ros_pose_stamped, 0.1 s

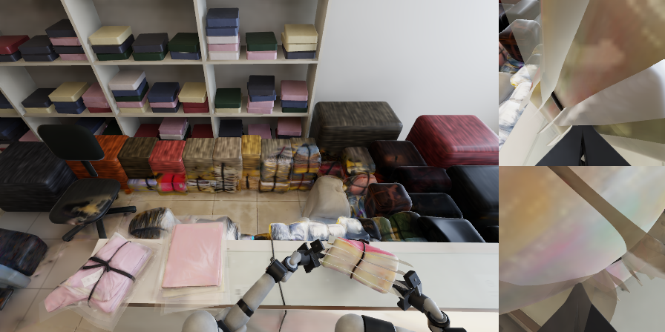R 336 -458 200, 75 48 -46, 55 -83 3, 0. L 436 -221 192, 27 -87 -41, -96 -28 -4, 0. Camera -52 53 1212, 71 3 -71, 3 -100 -2
right_pose: {position: {x: 0.3355, y: -0.4578, z: 0.2001}, orientation: {x: -0.816, y: -0.254, z: -0.501, w: 0.138}}
right_gripper: {position: 0.0000}
left_pose: {position: {x: 0.4363, y: -0.2213, z: 0.1925}, orientation: {x: 0.667, y: -0.512, z: 0.442, w: 0.312}}
left_gripper: {position: 0.0000}

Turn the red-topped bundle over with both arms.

right_pose: {position: {x: 0.3819, y: -0.4376, z: 0.2062}, orientation: {x: -0.783, y: -0.270, z: -0.530, w: 0.181}}
left_pose: {position: {x: 0.4527, y: -0.2490, z: 0.2061}, orientation: {x: 0.638, y: -0.524, z: 0.438, w: 0.356}}
